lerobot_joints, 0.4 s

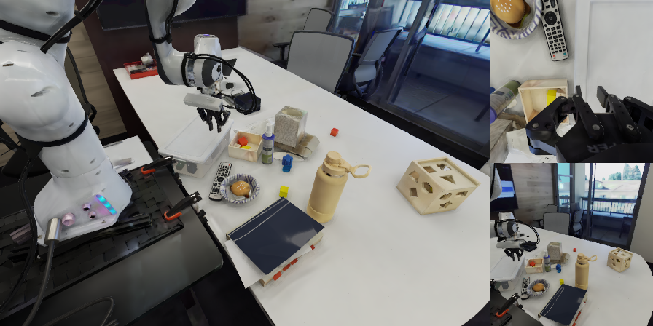R joints 2 28 17 -138 -26 165 6, 441 192 161, 0 2 -100, -56 83 2, 34. Camera 81 -543 684, 43 62 -66, 82 -57 0
{"j1.pos": 1.9, "j2.pos": 27.9, "j3.pos": 16.6, "j4.pos": -138.1, "j5.pos": -25.8, "j6.pos": 164.5, "j7.pos": 5.8, "grip.pos": 38}

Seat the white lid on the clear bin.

{"j1.pos": -8.2, "j2.pos": 10.1, "j3.pos": 29.3, "j4.pos": -142.2, "j5.pos": -9.9, "j6.pos": 151.3, "j7.pos": -7.6, "grip.pos": 68}
